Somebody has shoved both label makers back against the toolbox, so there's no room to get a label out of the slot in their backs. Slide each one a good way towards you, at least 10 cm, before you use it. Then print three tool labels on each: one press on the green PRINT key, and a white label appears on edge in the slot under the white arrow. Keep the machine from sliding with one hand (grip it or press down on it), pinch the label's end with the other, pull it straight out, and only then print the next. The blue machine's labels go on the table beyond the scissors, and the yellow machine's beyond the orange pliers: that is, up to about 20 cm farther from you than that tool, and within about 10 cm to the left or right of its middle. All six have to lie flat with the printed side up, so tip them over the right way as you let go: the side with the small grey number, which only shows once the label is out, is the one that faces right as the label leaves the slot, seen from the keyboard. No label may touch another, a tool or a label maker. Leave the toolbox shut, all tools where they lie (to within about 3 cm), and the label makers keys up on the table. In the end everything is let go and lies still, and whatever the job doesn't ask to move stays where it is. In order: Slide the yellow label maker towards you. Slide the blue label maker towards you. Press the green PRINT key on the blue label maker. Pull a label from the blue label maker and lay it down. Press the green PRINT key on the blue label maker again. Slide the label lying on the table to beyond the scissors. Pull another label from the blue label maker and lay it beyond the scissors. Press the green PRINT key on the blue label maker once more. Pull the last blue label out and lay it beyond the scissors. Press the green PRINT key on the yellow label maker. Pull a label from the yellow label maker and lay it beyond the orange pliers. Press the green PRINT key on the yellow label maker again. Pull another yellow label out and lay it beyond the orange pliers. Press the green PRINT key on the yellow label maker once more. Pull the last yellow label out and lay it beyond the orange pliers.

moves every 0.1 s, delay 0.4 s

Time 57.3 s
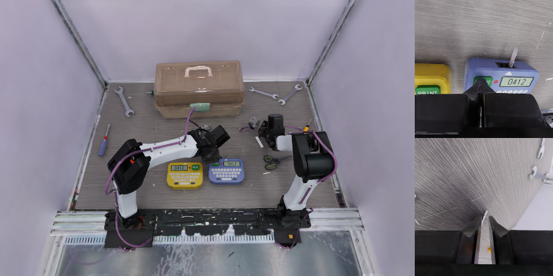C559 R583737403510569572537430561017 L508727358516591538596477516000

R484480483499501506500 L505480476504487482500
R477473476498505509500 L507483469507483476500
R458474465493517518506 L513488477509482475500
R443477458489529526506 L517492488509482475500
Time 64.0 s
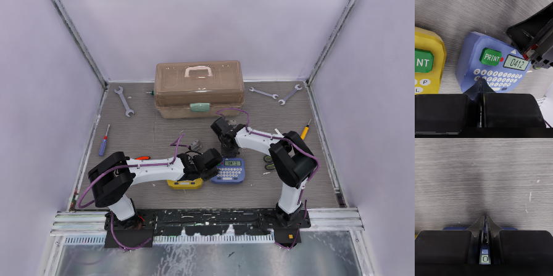C559 R524737369499594534600500501003 L509729346530582549581451533000

R497493514506502501499 L424567460481505537500
R495491520509502502499 L424567460481505537500
R496491528509502502499 L424567460481505537500
R496491535509502502499 L424567460481505537500
R496491543509502502500 L424567460482505537500
R496491549509502502499 L424567460481505537500
R496490549509502502499 L424567460481505537500
R496491544509502502499 L424567459481505537500
R496492530507501501499 L424567459481505537500
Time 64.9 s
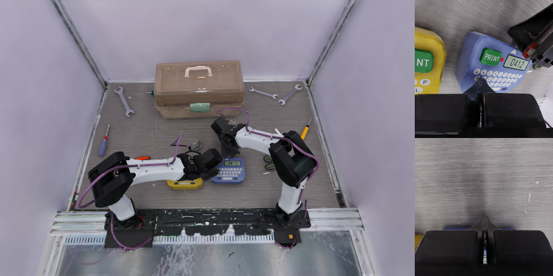C559 R524737370499594534600500501001 L509729346530582549581451533000

R496492518505500500500 L424567460481505537500
R497492513505500500500 L424567460481505537500
R497492512505500500500 L424567459481505537500
R497492511505500500500 L424567459481505537500
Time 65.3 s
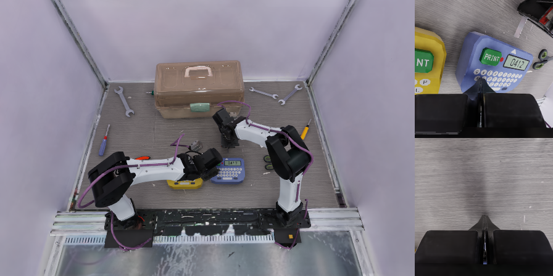C559 R524737381498593537600502499001 L509729346530582549581451533000

R497493511504500500500 L424567460481505537500
R497493511504500500500 L424567460481505537500
R497494508503500501500 L424567459481505537500
R499498504 L424567460481505537500
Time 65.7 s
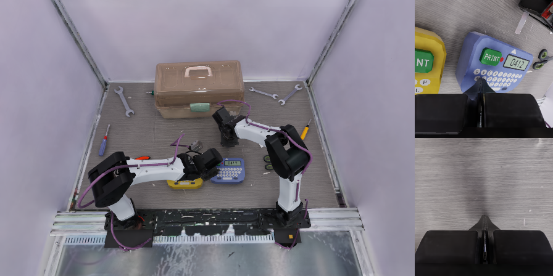C559 R524737382498592538600502499001 L509729346530582549581451533000

L424567460481505537500
R501502499 L424567459481505537500
R501501499 L424567460481505537500
R501502499 L424567459481505537500
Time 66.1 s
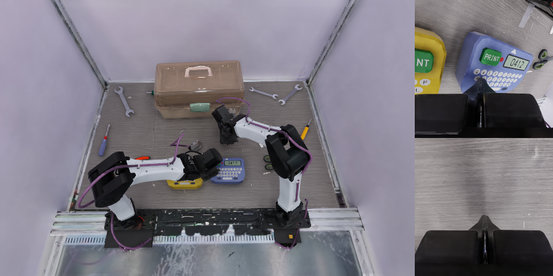C559 R523735385498591542600503500001 L509729346530582549581451533000

R501502499 L424567460481505537500
R501502499 L424567460481505537500
R501502498 L424567460481505537500
R500502498 L424567460481505537500
R500501498 L424567459481505537500
R501501498 L424567460481505537500
R501501498 L424567460481505537500
R500501498 L424567460481505537500
R500501498 L424567459481505537500
R500501498 L424567459481505537500
R501501498 L424567460481505537500
R500501498 L424567460481505537500
R502498498 L428564462482505535500
R504495498 L432560463483504533500
R509486497 L442551469486504529500
R514477497 L452542474488503524500
R526466497502492493500 L464531480491502518500
R535454498506485488500 L474524485493502513500
R542456501511473479500 L484516490495501508500
R549465502514464471500 L495506496498500503500
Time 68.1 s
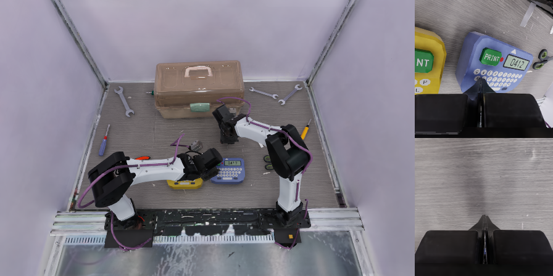C559 R524735385499591541600502499001 L509729346530582549581451533000

R553478503515459464500 L495497496498500503500
R553484509516456462500 L495488496498501503500
R552483517518455462500 L494479498498501504500
R551480524521454463500 L496470502499501503500
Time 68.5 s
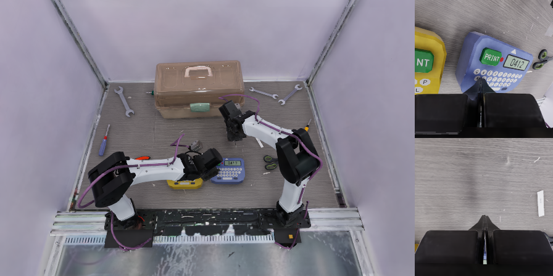C559 R533726385502589545599491513001 L509729346530582549581451533000

R551485531521458468500 L497463515500502500514
R549492537520462472500 L498460528501502498505
R540502541517473481500 L478466532501506502508
R528510543514480490500 L459472531500510507500
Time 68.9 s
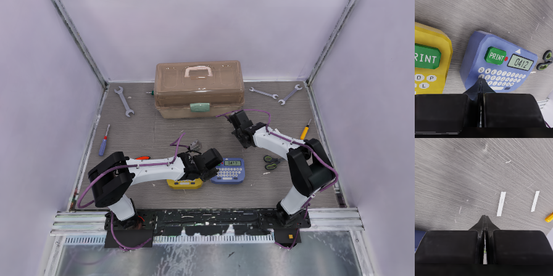C559 R550727382510583554576459550001 L508728345526584547582455535000

R511511539512486497500 L443479522499515512511
R502512532509490500500 L437481515498519514507
R495506523508492502500 L435484512498521515512
R492501519508494503500 L433488510497522516507
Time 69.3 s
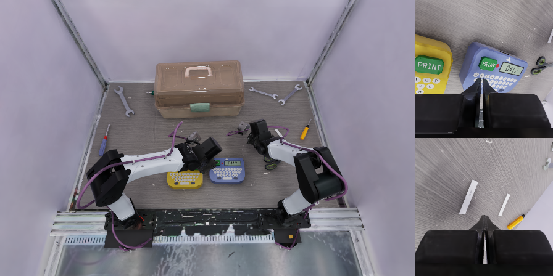C559 R570731387514575565545437563001 L504722352522586547584459536005

R493499514507496503500 L431492509497522517512
R494499511506497503500 L431493509497523517508
R494497507504498503514 L434493508497522516512
R494494505504498503511 L437494508497522515507
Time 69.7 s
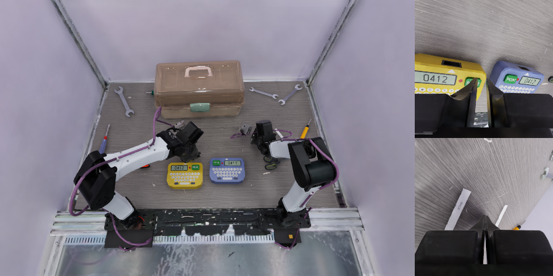C559 R573738393511572568538434564001 L484719360514589543592472529018

R494493503503498503520 L451494505498519512507
R492495499501498504511 L464494503499517509500
R492494498501498504510 L482493500500513504500
R491495496499498504500 L492492500501510501500
